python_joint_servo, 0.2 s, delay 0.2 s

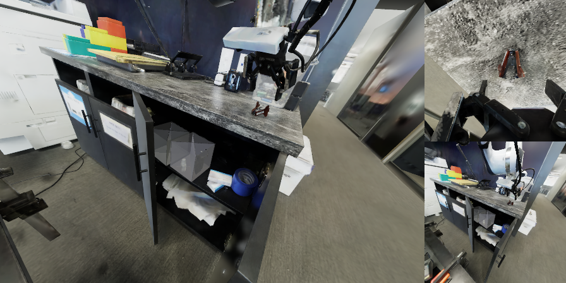R joints -23 53 24 -73 -38 144 33, 841 -107 64, 39 -12 -91, 31 95 1, 85. Camera 383 -191 128, 77 38 -52, 53 -83 19
arm.servo_j([-0.407, 0.926, 0.412, -1.271, -0.657, 2.522, 0.581])
arm.gripper.move(0.085)

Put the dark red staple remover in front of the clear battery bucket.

arm.servo_j([-0.433, 0.792, 0.420, -1.406, -0.640, 2.513, 0.616])
